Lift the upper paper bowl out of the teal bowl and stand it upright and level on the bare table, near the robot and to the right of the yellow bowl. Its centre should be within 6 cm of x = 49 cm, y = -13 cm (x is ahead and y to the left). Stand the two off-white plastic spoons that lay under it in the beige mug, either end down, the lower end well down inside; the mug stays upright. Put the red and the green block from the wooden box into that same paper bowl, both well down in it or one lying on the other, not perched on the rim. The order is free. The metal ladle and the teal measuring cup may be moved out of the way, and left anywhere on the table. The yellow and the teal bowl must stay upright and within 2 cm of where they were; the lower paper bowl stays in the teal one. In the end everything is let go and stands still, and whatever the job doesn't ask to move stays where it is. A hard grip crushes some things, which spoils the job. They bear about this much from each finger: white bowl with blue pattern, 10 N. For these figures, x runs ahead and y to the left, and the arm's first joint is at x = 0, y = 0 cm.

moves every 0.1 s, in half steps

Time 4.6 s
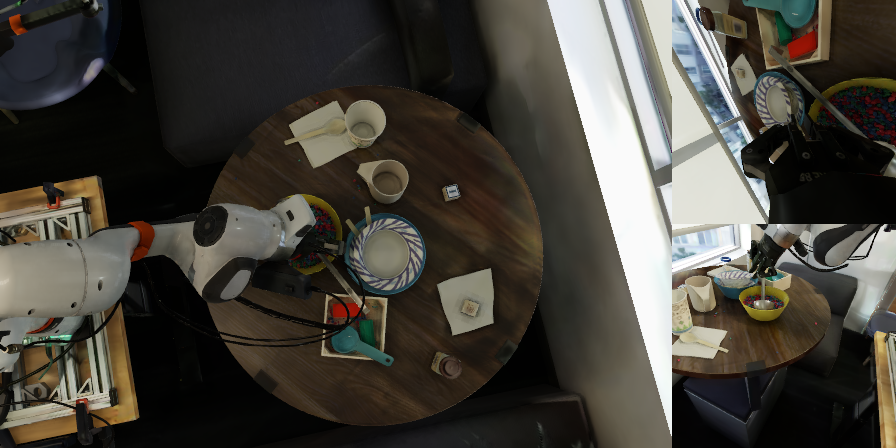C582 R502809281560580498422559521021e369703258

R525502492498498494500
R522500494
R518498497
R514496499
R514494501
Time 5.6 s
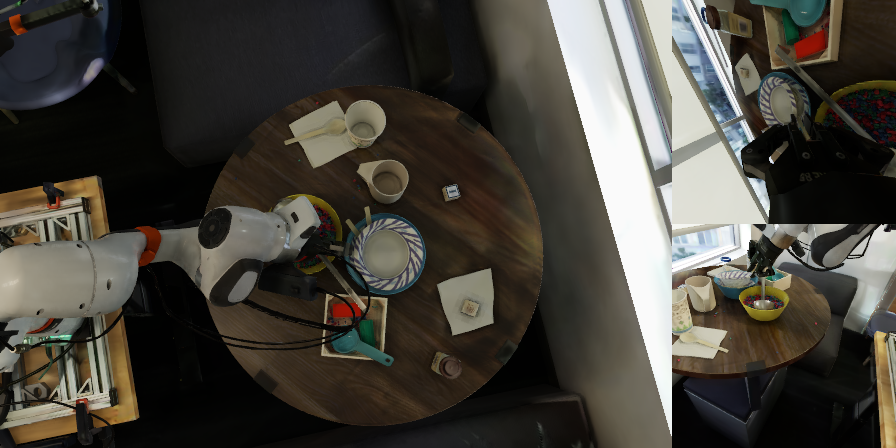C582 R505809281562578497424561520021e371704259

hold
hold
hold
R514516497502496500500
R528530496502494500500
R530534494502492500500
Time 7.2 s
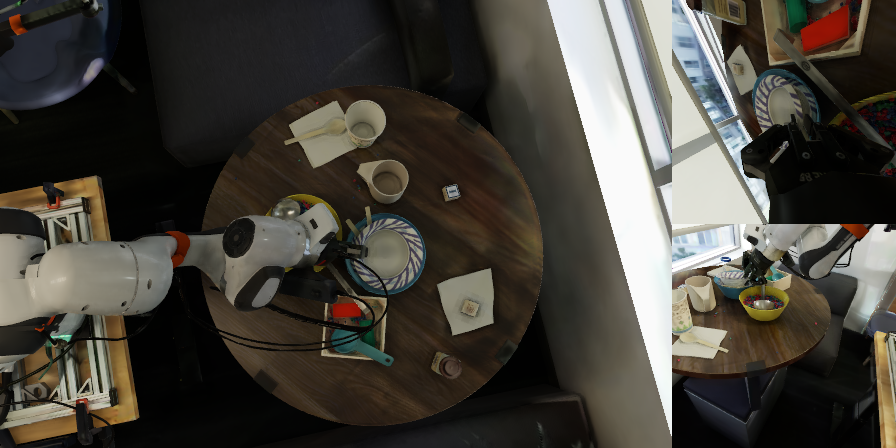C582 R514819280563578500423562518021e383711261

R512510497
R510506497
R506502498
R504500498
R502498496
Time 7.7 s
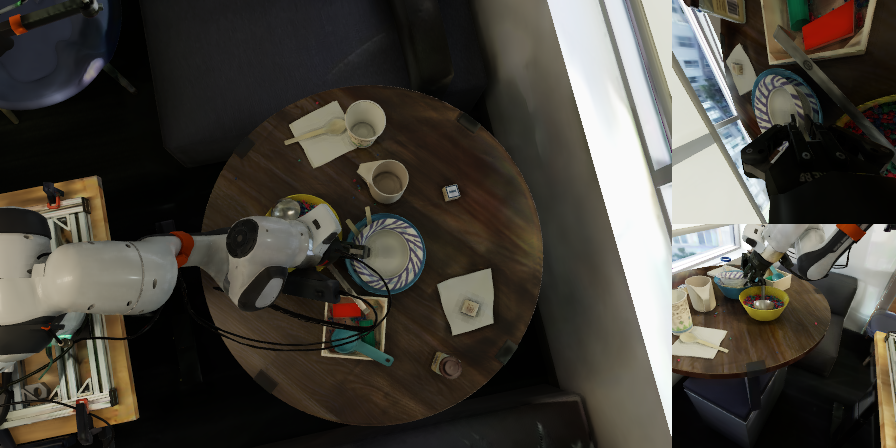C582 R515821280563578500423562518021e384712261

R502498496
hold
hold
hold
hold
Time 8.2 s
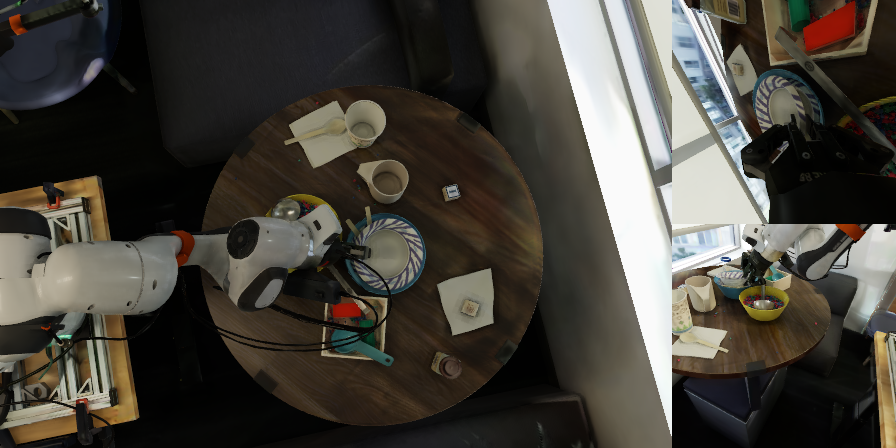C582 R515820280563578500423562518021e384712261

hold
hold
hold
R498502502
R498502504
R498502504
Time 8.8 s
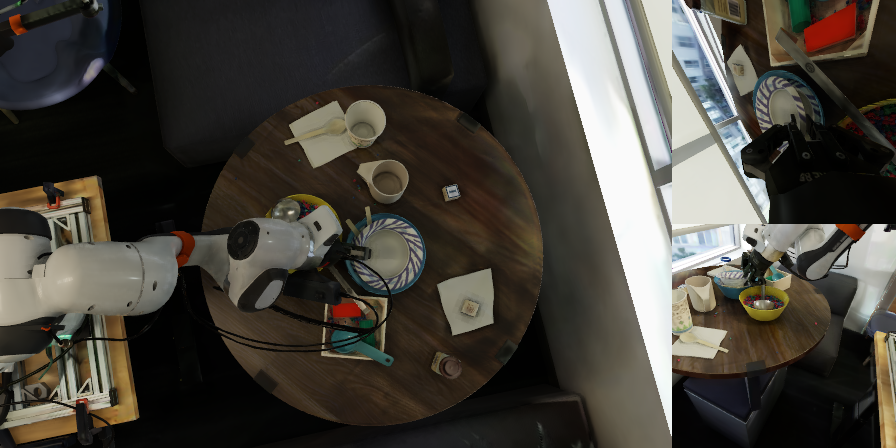C582 R515820280563578500423562518021e384712261

hold
hold
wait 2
R498500500500500500493
R498500500500500500493
R498500500500500500495
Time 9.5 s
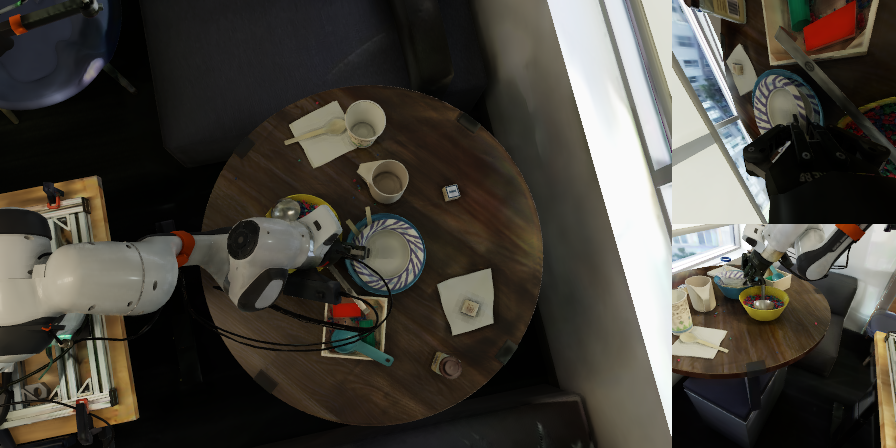C582 R515820280563578501423562518013e384713261

hold
hold
hold
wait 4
R500488500497502490500
R500484498497502484500
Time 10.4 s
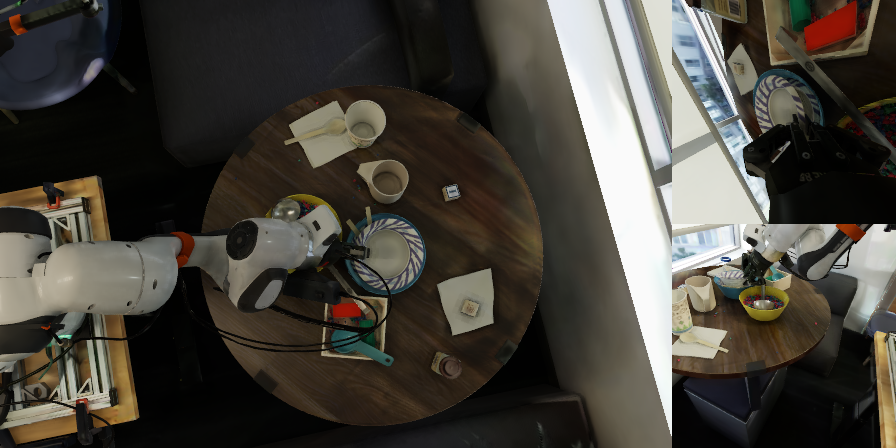C582 R515820280564577500425563517014e384712262

R498480500497504482500
R496458504499504488500
R496436506500502494500
R465418487498508498500
R433406461494516498500
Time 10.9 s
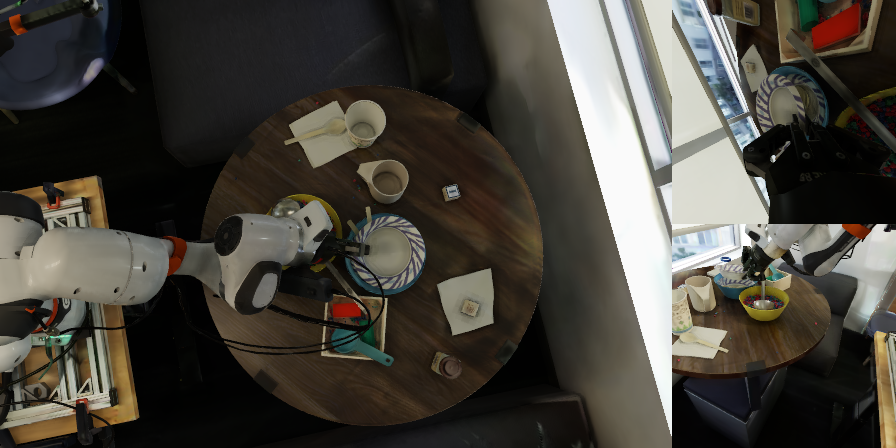C582 R514812280569572499429568519014e379710266

R404420450492520501500
R388440449494522502500
R386460453496522502500
R386478453496522502500
R390486451496522500500
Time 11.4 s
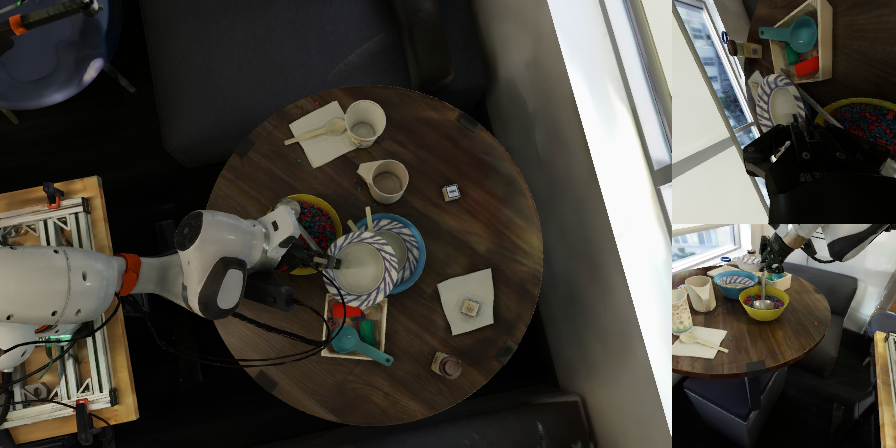C582 R498804272568573489431568523014e363701258

R394490452496524500500
R396492452494524498500
R396496452494524498500
R398496454494522498500
R400500456496522496500
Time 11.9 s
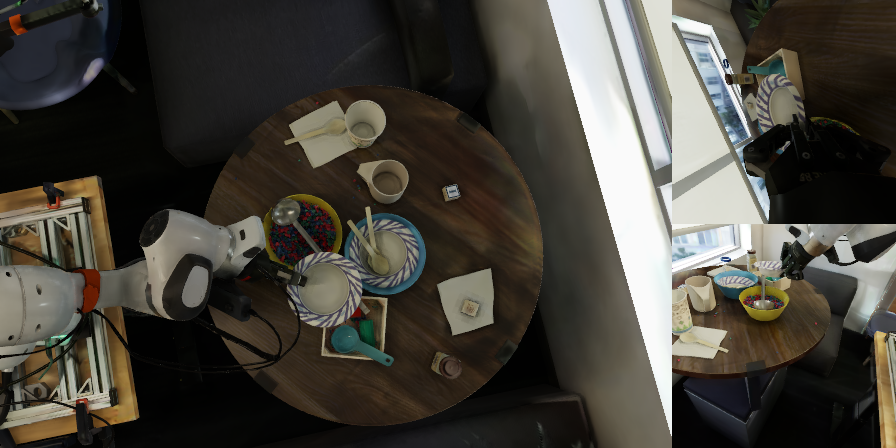C582 R481807264564573478433568530014e350698249

R402504456496522496500
R406506455494522496500
R408512455494520494500
R414518455494520494500
R420520454496518494500
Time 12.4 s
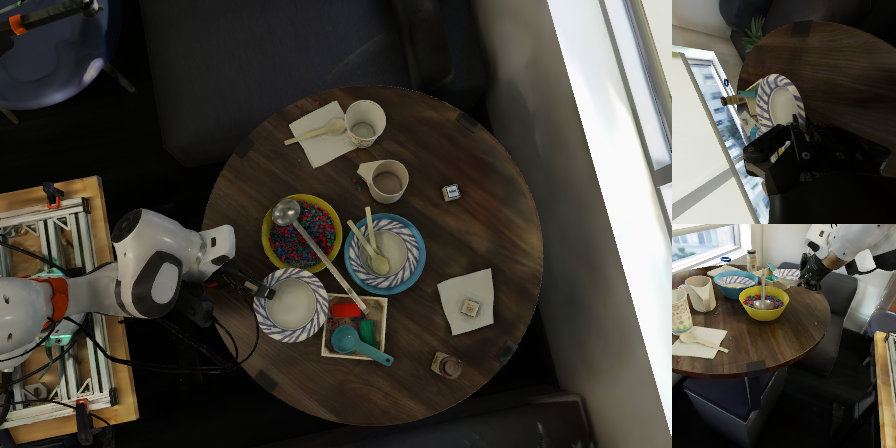C582 R464813258560573468436568536014e341697243

R443510462496514494500
R455508467495512492500
R468508472495512492500
R472510474495510492500
R478508476495510492500
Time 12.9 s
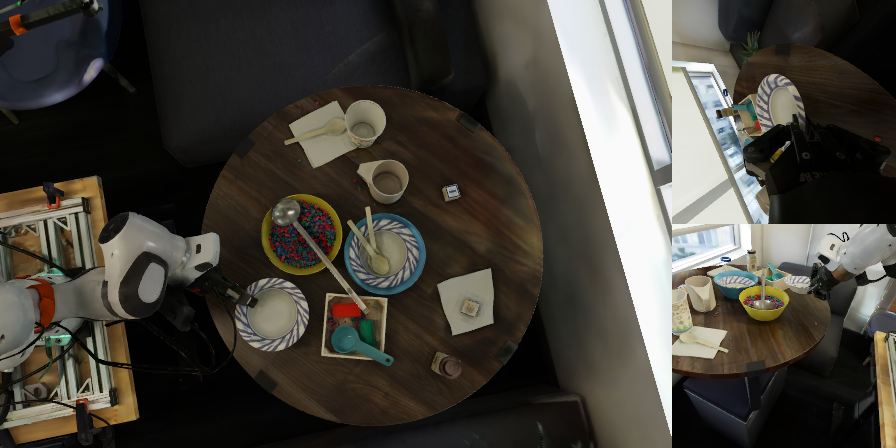C582 R455819254558573464438568539014e337697242

R484504477495508492500
R488500479496508494500
R492498481496506494500
R495496482495506492500
R495496482495506492500
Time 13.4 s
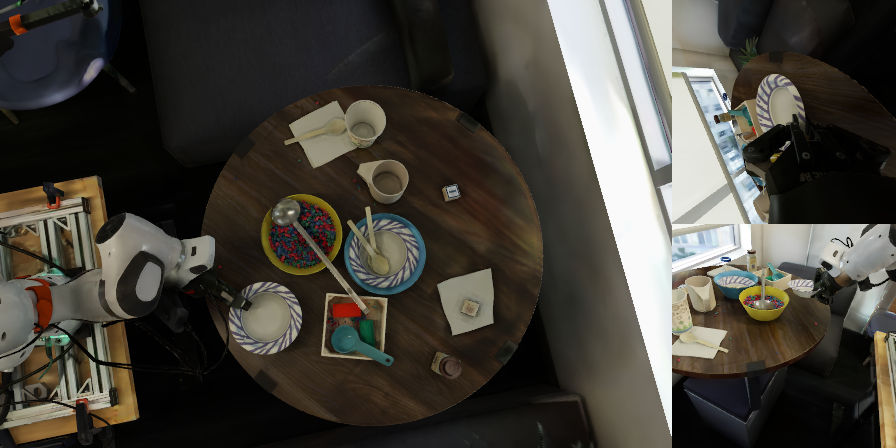C582 R452822253557573462439568540014e337697242

R495498482495506492500
R499494484496506494500
R503490484496504494500
R507488485496504494500
R509486485498504494500
R509486487498504494500
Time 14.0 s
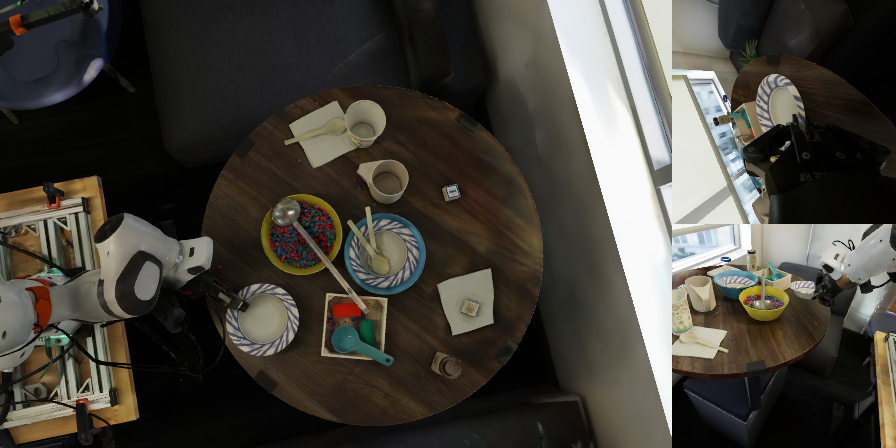C582 R450823252556573461440568541014e337697242

R509486487498504494500
R507486489498502494500
R507488493498500494500
R506490498
R504494500
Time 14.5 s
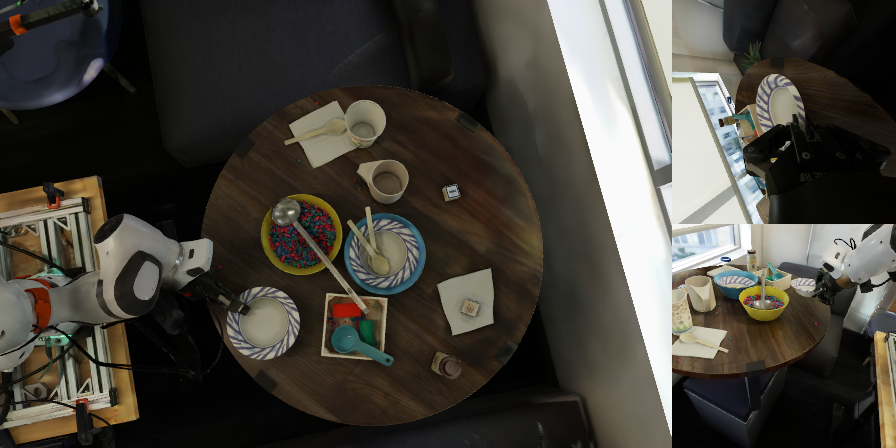C582 R451822250558571459442571540014e337697242

hold
hold
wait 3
R500518500
R500530500
R498540500
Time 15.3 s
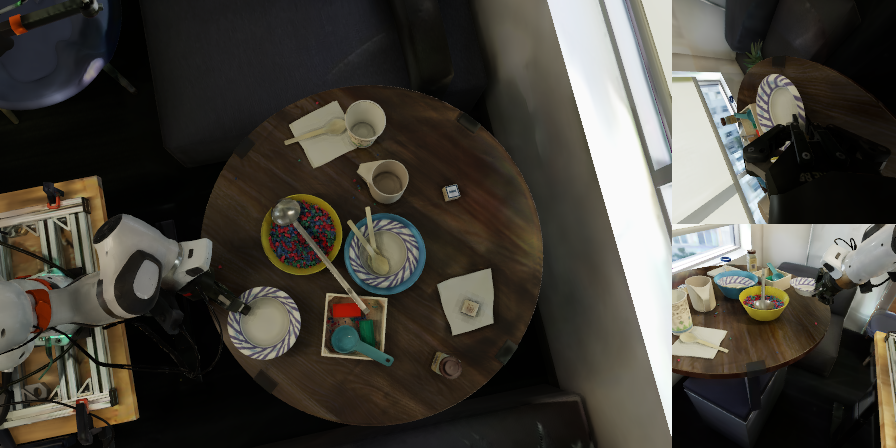C582 R452822250559570459443572540014e337697242

R498546500
R498546502
R500538504
R502532506
R505530508
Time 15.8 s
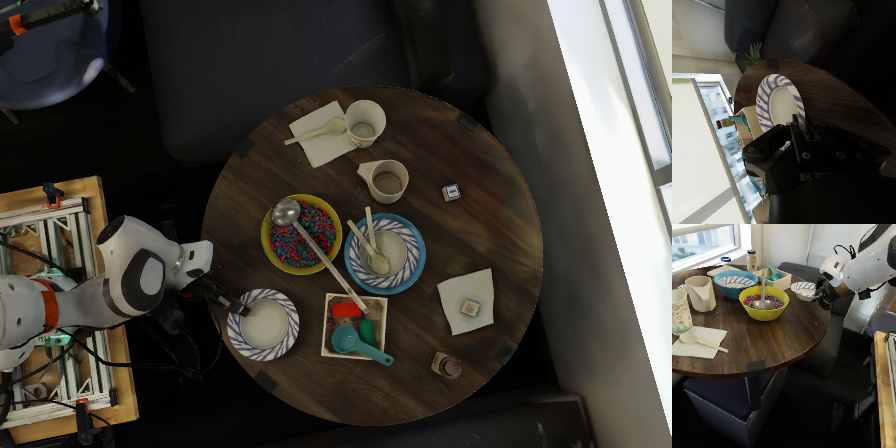C582 R451827250559569458443572540014e342697245

R507530507
R505532508
R505528508
R505524508
R505518508
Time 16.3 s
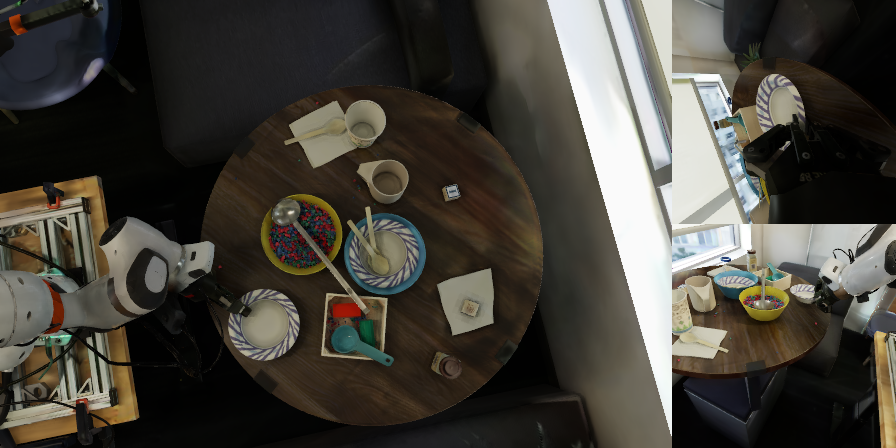C582 R451830249559569458443572540014e344697247

R505514508
R505512510
R505512510
R502512506
R502510504
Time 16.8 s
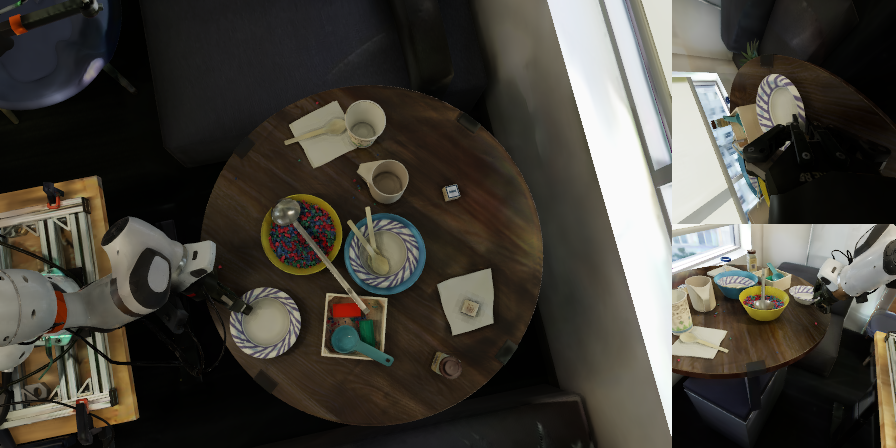C582 R451831250558570459442571540014e346697248

R502506502
hold
hold
hold
hold
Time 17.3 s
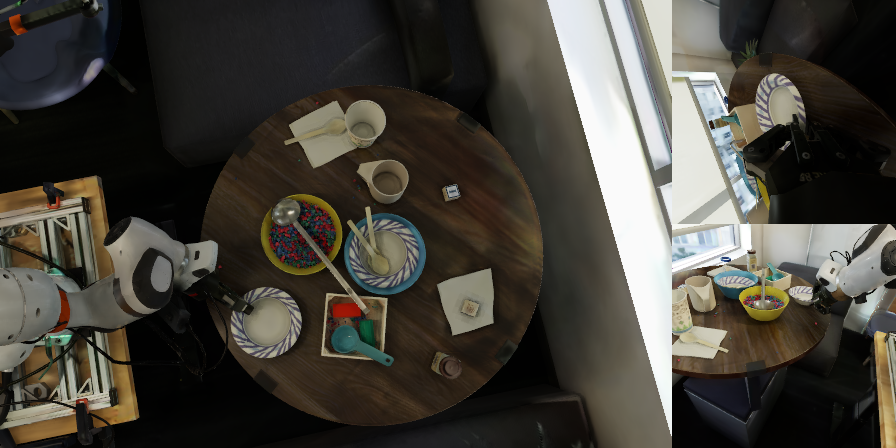C582 R452831251558571460442571540014e347697248

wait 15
R496500498
R496500498500500500511
R496500498500500500511
R498500498500500500509
hold
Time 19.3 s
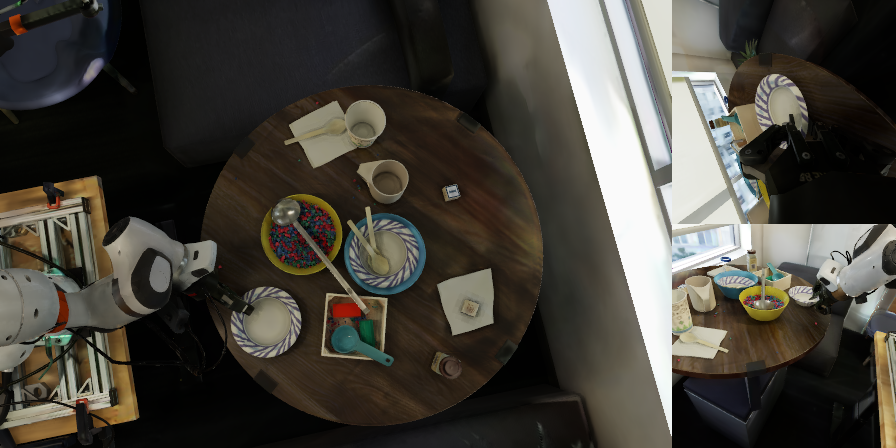C582 R451831251558571460442571541025e346697248

hold
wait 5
R485484511
R468470523
R445442537
R428418548
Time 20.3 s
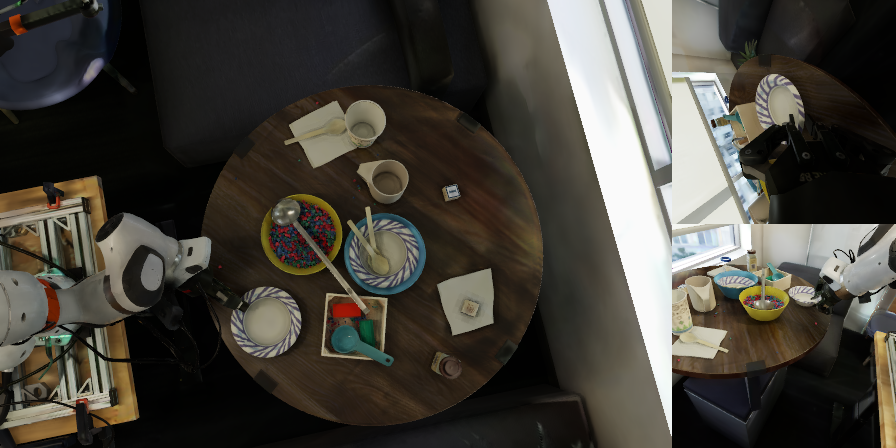C582 R448828254558571460442570541025e341697245

R466420527504508500500
R508432499512516497500
R548448474516524497500
R548472472512520499500
R564482469512522501500
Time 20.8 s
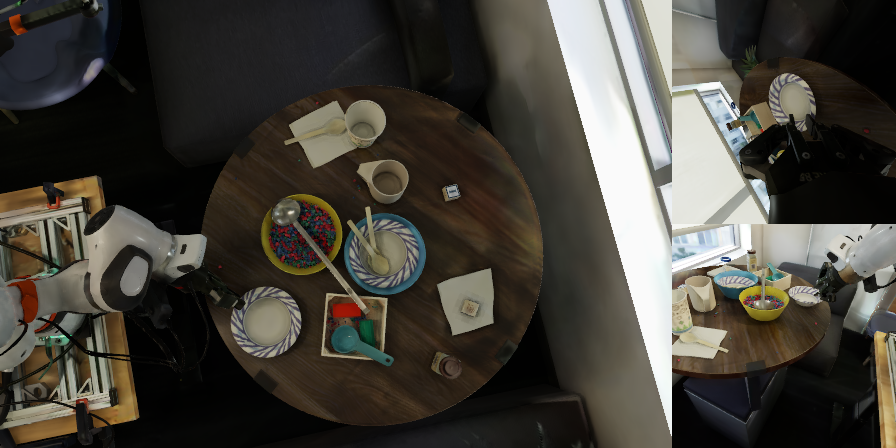C582 R449816254557572460450569552025e331698238

R576490470518524501500
R584494471520526500500
R596496468524532500514
R600498468526536498514
R581504479520528498511
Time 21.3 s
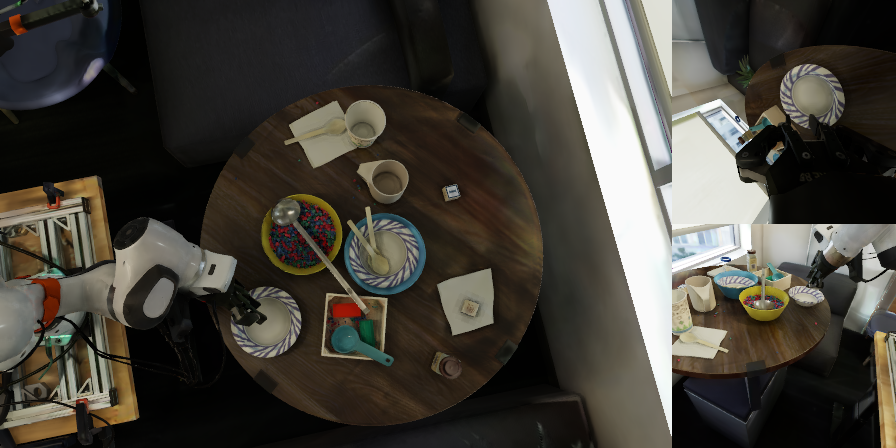C582 R462812247551576461463561570038e338697241

R584504477522530498500
R588506477526534496500
R575506482520528496500
R584504477522530496500
R590506477524534496500
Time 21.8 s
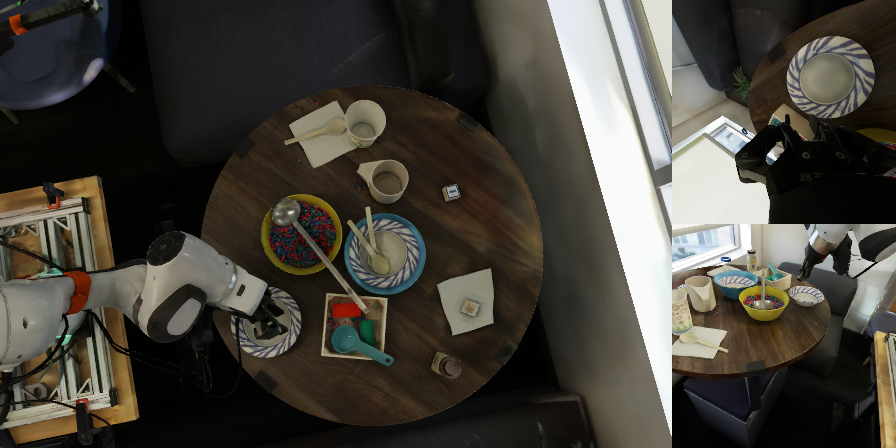C582 R473811243546581464480549585039e347697246

R577506482520526496500
R587506479520526496500
R592508477524530496500
R577508480518524497500
R586506477518526495500
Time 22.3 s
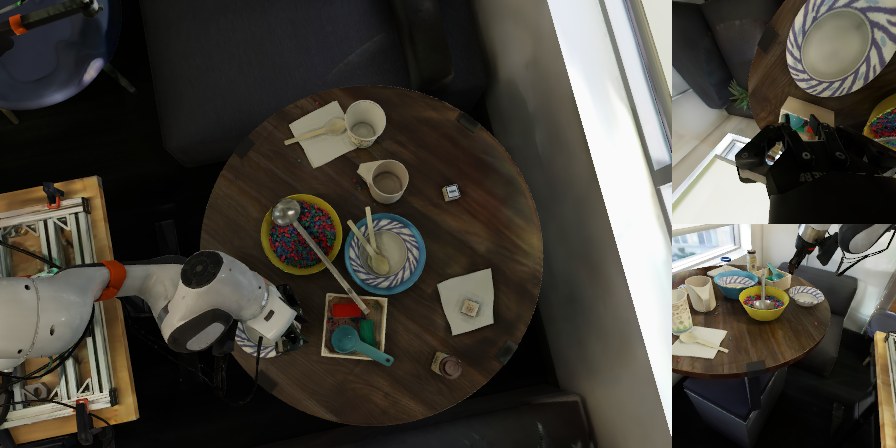C582 R485810238542585468499535594039e357699251

R592508475522530494500
R579508482516524497500
R586508477518526497500
R595508478522530496500
R579510488516522497500
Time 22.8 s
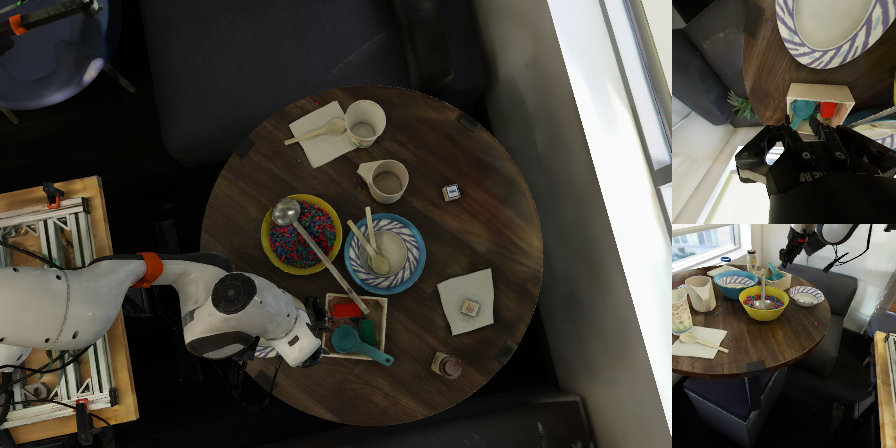C582 R496808233540588473519521596039e366702256

R587512485516522497500
R591514485518524499500
R591514485520524498500
R589514483516522501500
R579518488514518503500
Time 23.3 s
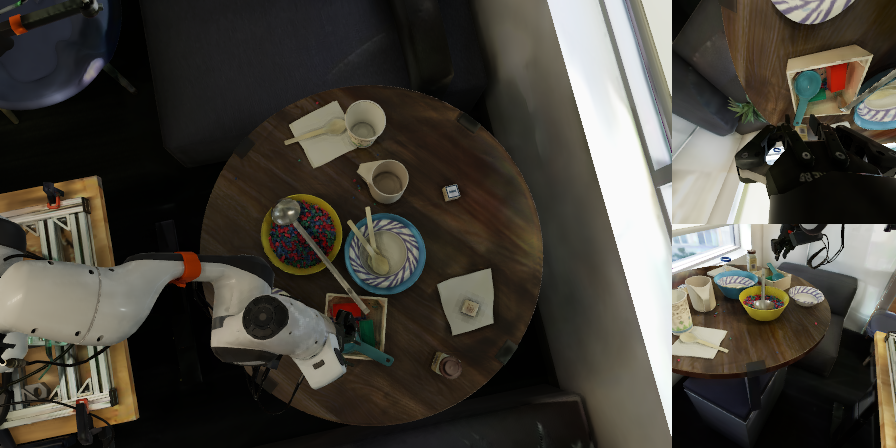C582 R509806227540589477535508593039e375707258

R572520494512514503500
R562522499510510503500
R554522504508506503500
R545524506508504503500
R539524509508504505500
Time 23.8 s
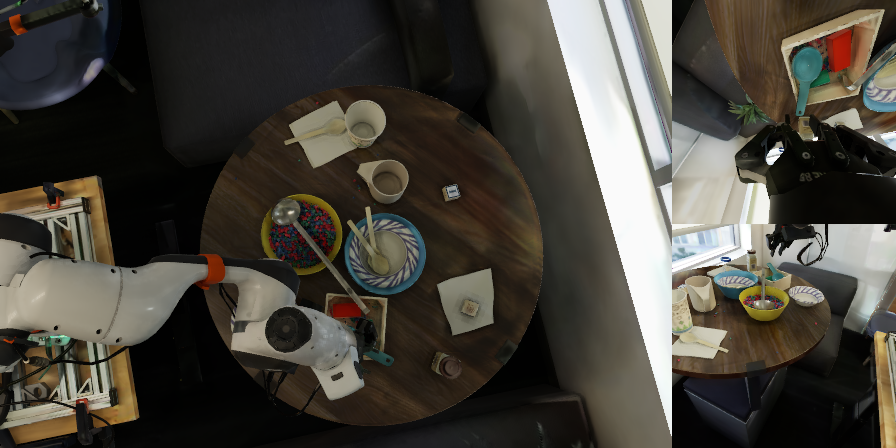C582 R517805224540589478542503591039e382710259

R535524509508504505500
R535524509508502505500
R535524511508502503500
R531526512506502504500
R525528514506500506500
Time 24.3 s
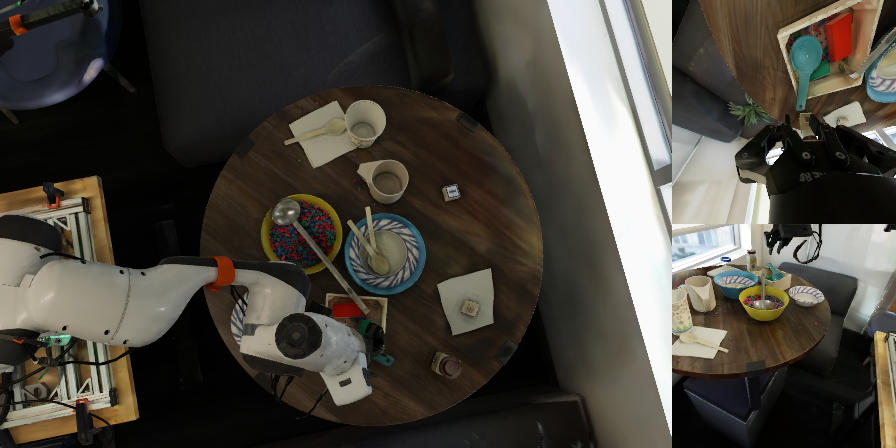C582 R520804222540589479545501589039e384712258

R520530518504498506500
R516530519504498506500
R514530519504498506500
R514528519504498506500
R513524515
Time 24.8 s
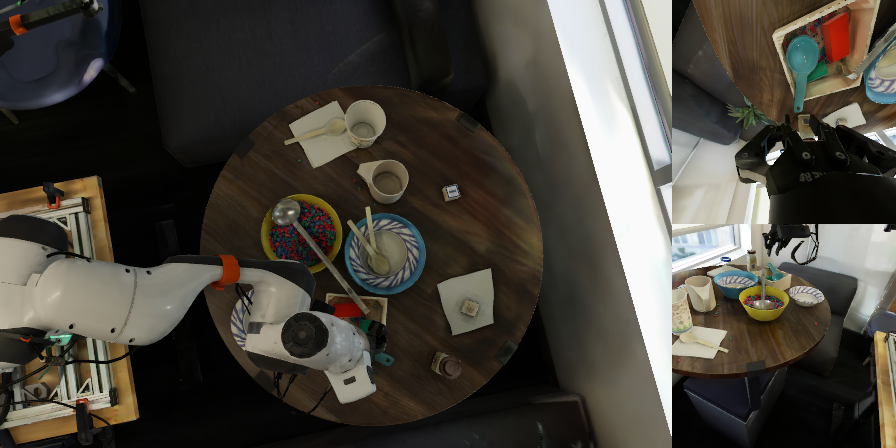C582 R521807224538590480545501589039e386714259

R511516509
R506508504
hold
R498496498
R496496500
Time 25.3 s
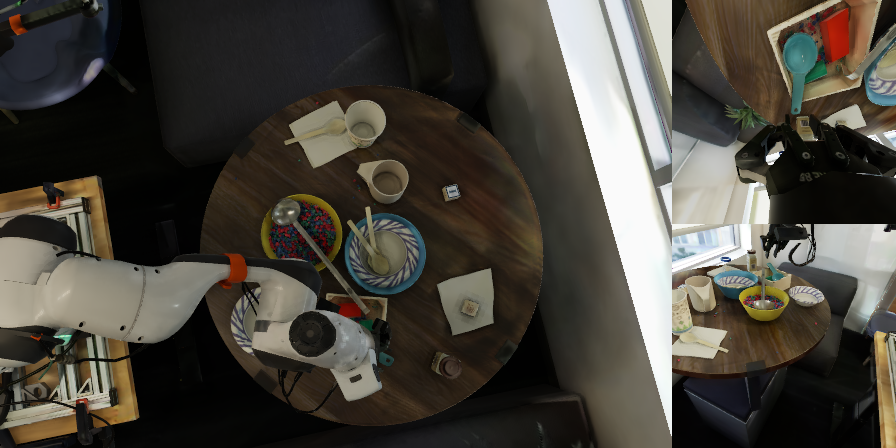C582 R523808224537591481544501590039e388715259

R494496500
R494498502
R494498502
R494498502
R494498502
R494498502
R494498502
R494498502
R494500502
R494500502
R496502500
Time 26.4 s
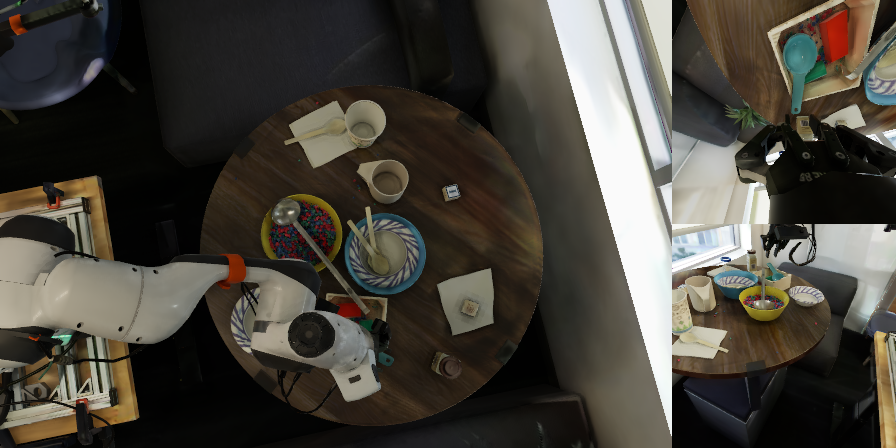C582 R523808225537591481544500590039e388715259

hold
hold
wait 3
R512516497
R520532494
R521532492
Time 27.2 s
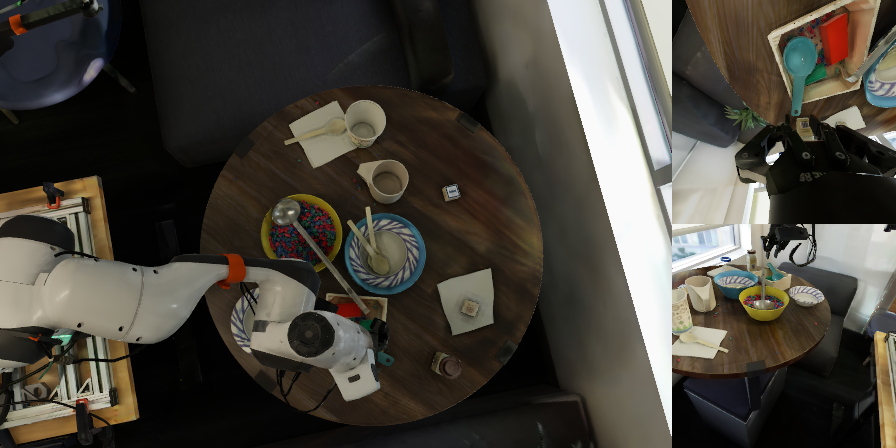C582 R522810225537591481544501590039e388715259

R527542490
R533542485
R537540483
R539536483
R539530485
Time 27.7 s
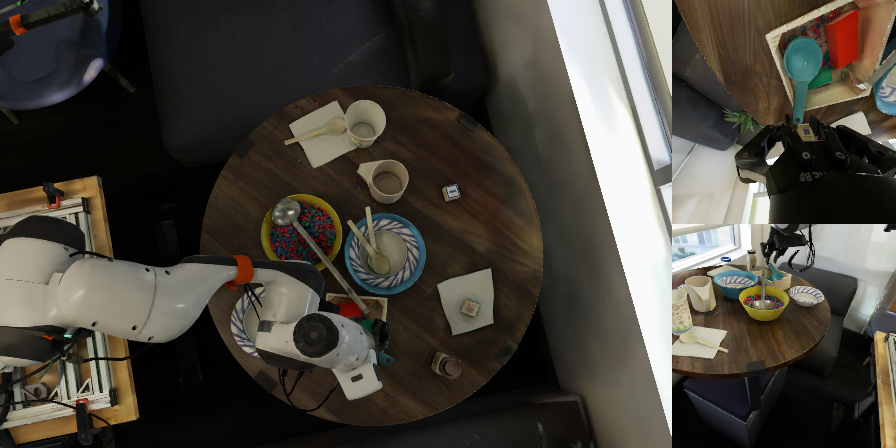C582 R523816224536592481544501590039e391718259

R537524485
R535522487
R535522487
R535522487
R533520487
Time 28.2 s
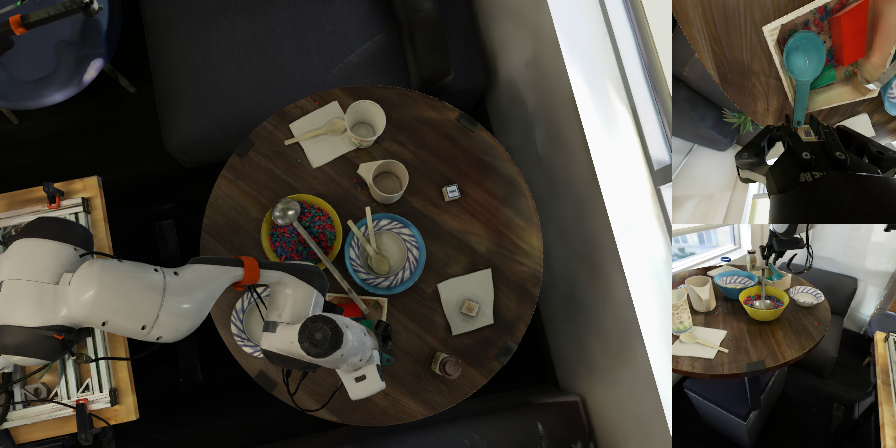C582 R525819224536592481544501590039e393720259

R531516487
R529512488
R527508490
R525508490
R521508490
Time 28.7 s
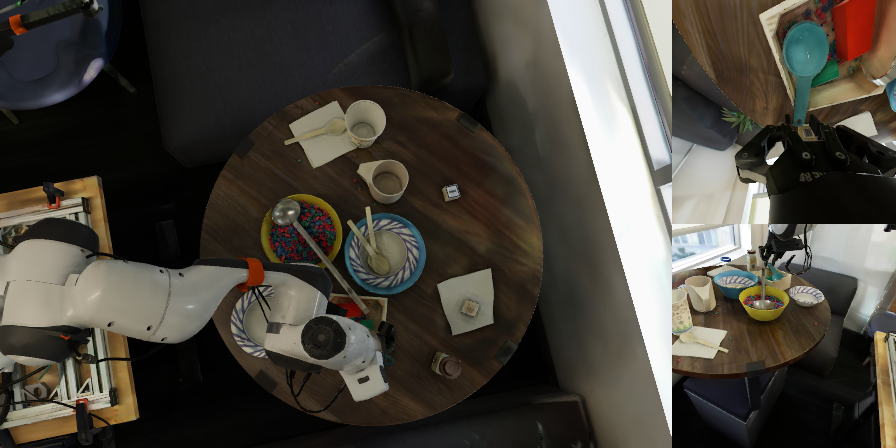C582 R527820223537591481544501590039e395721259

R515508493
R510504497
R504500500
hold
R496496502
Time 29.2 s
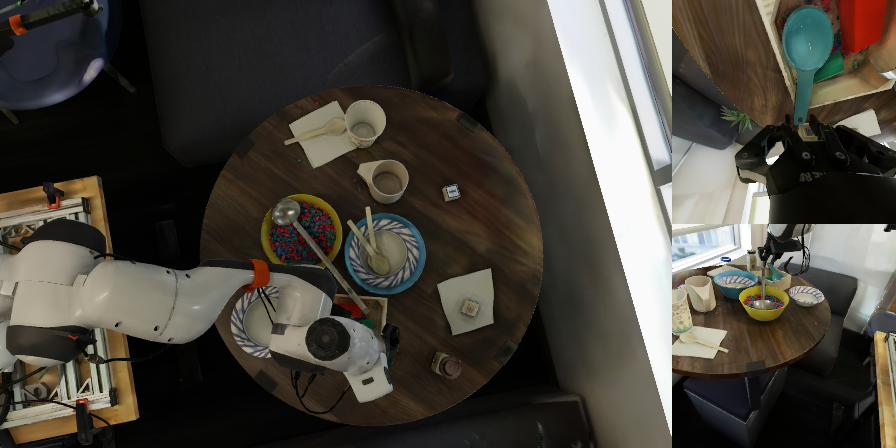C582 R529821222538591481544501590039e396723258

R496498502
R494498502
R494498502
R494498500
R494498500
R494498500
R494498500
R494498500
R494498500
R494498500
R494500500
R494500502
R496500502
hold
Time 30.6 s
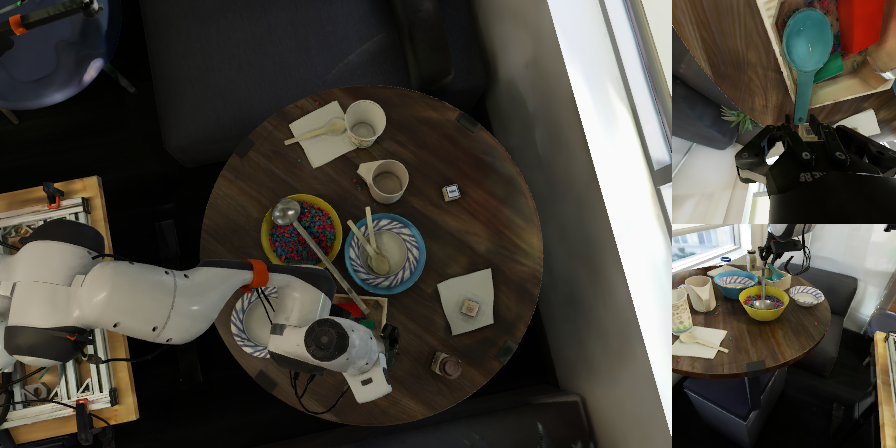C582 R528820222538591481544500590039e396723258

hold
hold
hold
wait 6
R500500498500498500460
R500500498500498500460
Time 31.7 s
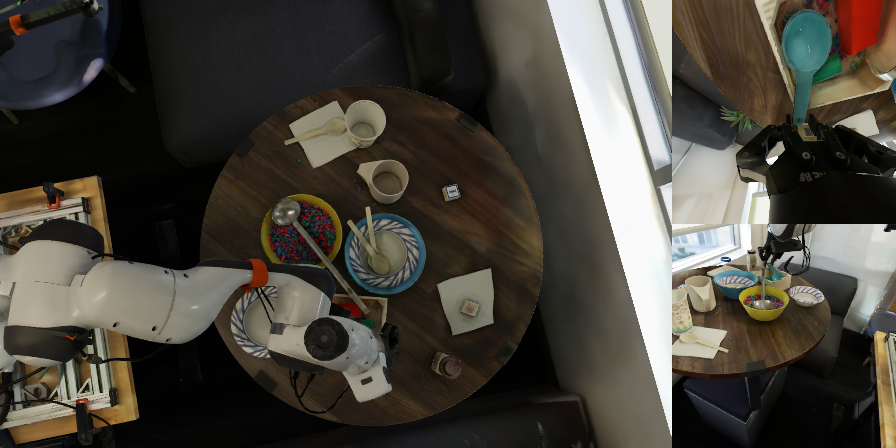C582 R528820222538591481544501590031e396723258

R500500498500500500463
R500500498500500500473
R500500498500500500478
R500500498500500500478
R500500498500500500478
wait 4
R500482498
R500464498
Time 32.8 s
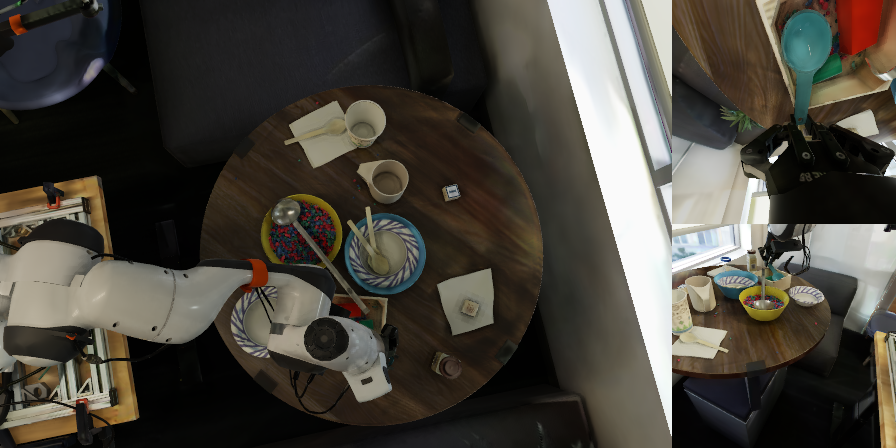C582 R528820222538591481544500590022e395722258

R500424498
R500390498
R496368478503492508490
R493362458503484516490
R493412432504482520490
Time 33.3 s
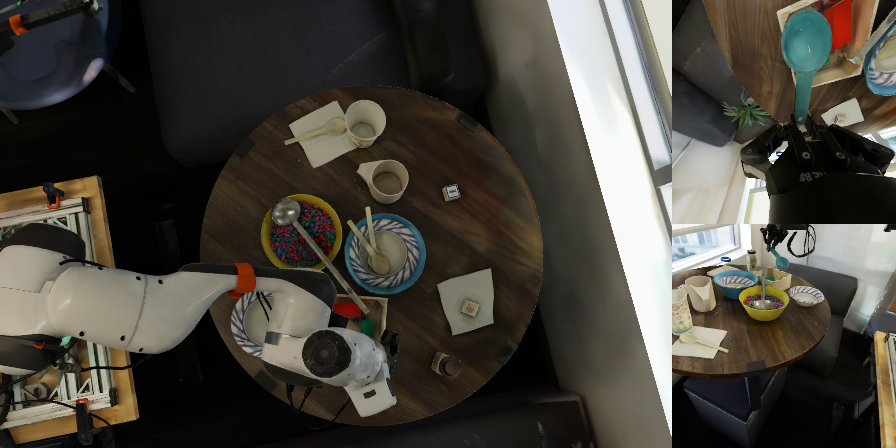C582 R526800219534593485539500592022e390717255

R495466416505482518490
R504508429505486514490
R514554451503484514490
R522582472503482516490
R525594484503482516490
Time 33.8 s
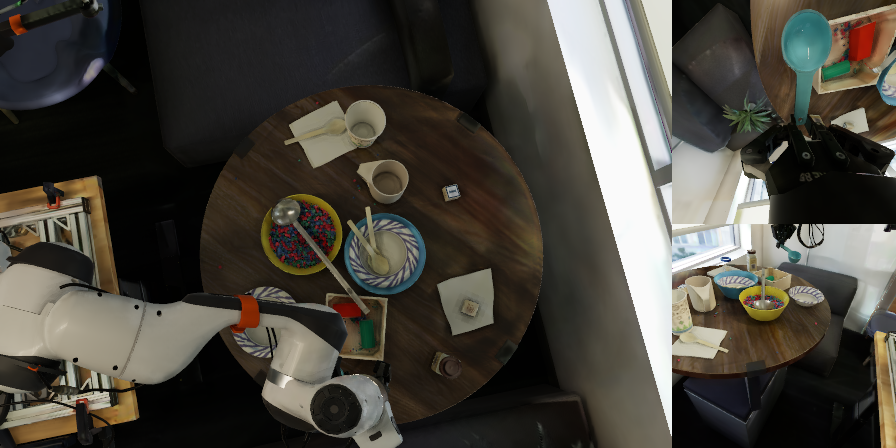C582 R522802208525596491529501596022e392719249

R527576488503488512490
R527564488503490510490
R527552490503490510490
R526546494505490508490
R526542494503492508490
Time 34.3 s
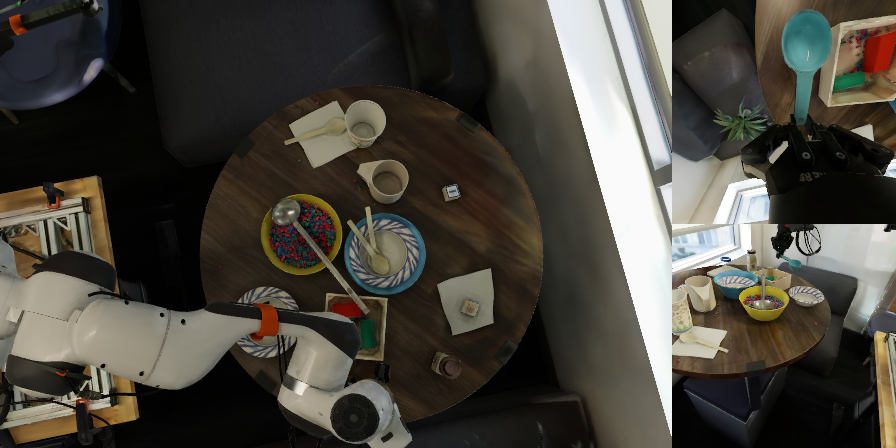C582 R522813206519598495522501598022e398726247

R524538494502494506490
R524534494502496504490
R522530494502496504490
R520528494
R520528494502496504490
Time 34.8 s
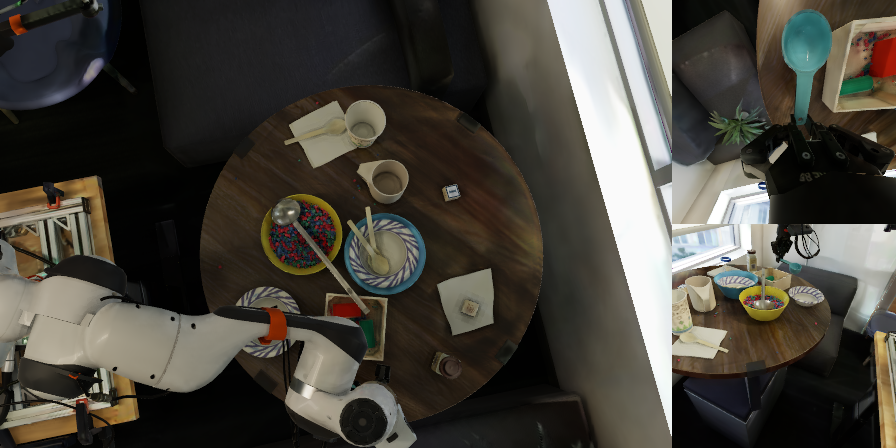C582 R523818206515599496518501598022e401729245

R520528496
R520522496
R520516496
R520512498
R520508498
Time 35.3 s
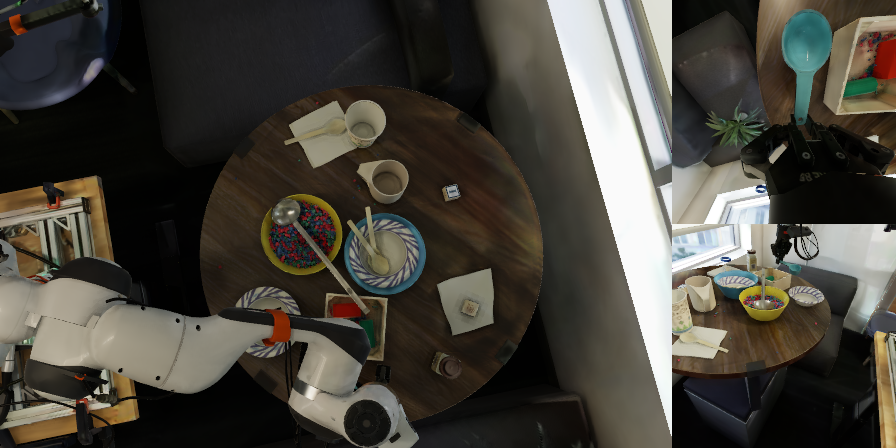C582 R523820206514599497517500599022e402731245

R518508497
R514506497
R508504497
hold
hold
